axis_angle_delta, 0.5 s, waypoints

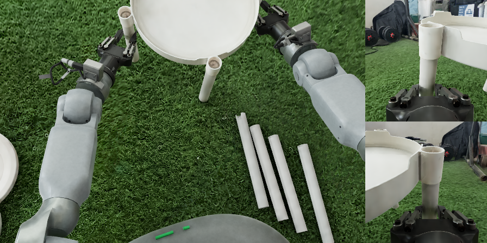R 729 -359 206, 92 17 -34, 19 -98 1, 28. L 731 -16 207, 77 -54 -34, -58 -82 -1, 29. Camera 119 8 1248, 30 -8 -95, -26 -96 0

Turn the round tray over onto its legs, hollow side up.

right position: 0.1 -0.1 -1.5; rotation: 0.46 -0.10 -0.88 0.5; gripper: 0.0
left position: -0.1 -0.1 -1.8; rotation: 0.50 0.85 -0.20 0.3; gripper: 0.0
